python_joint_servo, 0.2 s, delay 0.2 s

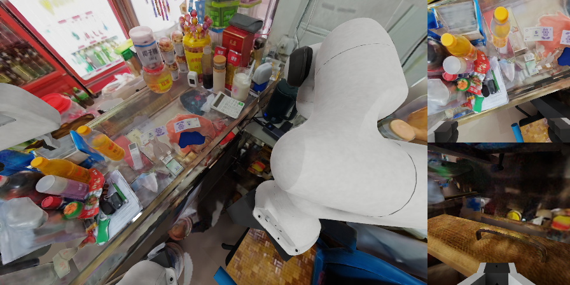R joints -43 82 -18 -115 -150 150 35, 31 -568 -210, -25 -50 -83, 82 35 -46, 0. L joints 0 -38 0 -160 0 121 45, 325 236 362, -2 -1 -100, 1 -100 1, 78. Camera 59 -20 600, 42 -24 -88, -50 -87 0
right.servo_j([-0.744, 1.426, -0.318, -2.004, -2.624, 2.618, 0.615])
right.gripper.move(0.000)
left.servo_j([0.001, -0.665, 0.005, -2.786, -0.004, 2.104, 0.778])
left.gripper.move(0.078)

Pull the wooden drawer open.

right.servo_j([-0.794, 1.463, -0.309, -1.941, -2.619, 2.635, 0.564])
